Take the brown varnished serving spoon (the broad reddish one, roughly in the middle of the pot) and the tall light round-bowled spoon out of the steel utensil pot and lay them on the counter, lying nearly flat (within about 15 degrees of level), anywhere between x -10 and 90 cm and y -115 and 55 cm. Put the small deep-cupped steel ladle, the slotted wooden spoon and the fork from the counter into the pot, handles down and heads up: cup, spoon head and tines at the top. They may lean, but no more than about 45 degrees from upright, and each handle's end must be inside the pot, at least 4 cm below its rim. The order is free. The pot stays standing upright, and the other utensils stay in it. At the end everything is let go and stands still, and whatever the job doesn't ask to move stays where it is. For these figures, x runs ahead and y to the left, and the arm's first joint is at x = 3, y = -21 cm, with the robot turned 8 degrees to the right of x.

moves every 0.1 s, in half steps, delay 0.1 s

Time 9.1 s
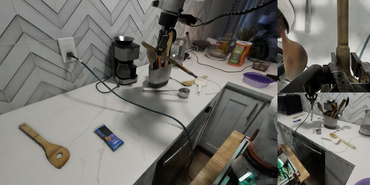C533 R527555411489599498500498400022e628492337

R553640440507500458490
R543640457508500459490
R529646484509498462490
R518650505511498463490
R508646518511500467490
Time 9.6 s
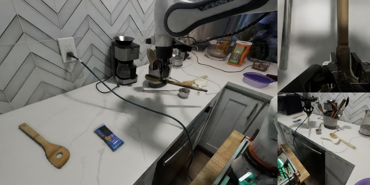C533 R535585399516599497506496400022e624493337

R501638523512500470490
R495614522511502479490
R491590520512504486490
R490558519513504493490
R491534518514506496490
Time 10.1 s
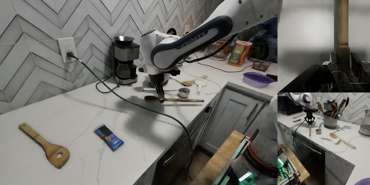C533 R537613400531595498509495401022e610496344

R492510516513506498490
R492496514512506499490
R492490514512506499490
R492490514512506499490
R492490514512506499528
